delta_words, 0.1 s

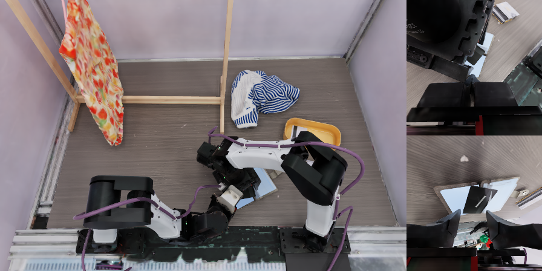R 110 935 325, 25 96 11, 86 -27 43, 66. L 68 940 281, 63 42 65, 73 -5 -68, 0. Camera 960, -2 87 50, 100 3 0

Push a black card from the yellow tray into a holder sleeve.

R right 17 up 1 away 9 tipaway 1 L left 9 down 13 near 2 tipnear 1 cw 1 tipleft 3
